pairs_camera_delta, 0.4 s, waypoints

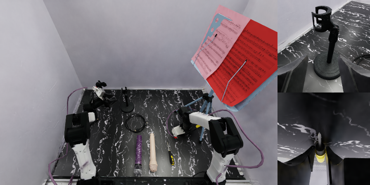R 382 265 950, 27 59 76, -43 -63 65, 17. L -180 38 951, 81 -47 35, 58 59 -56, 54. Camera 885, 0 -69 -73

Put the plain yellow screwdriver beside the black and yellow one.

R: position x=-14 y=-8 z=-20 rotation rx=+0.4 ry=+1.6 rz=+6.5 grip=-17 | L: position x=+0 y=+0 z=+0 grip=-1
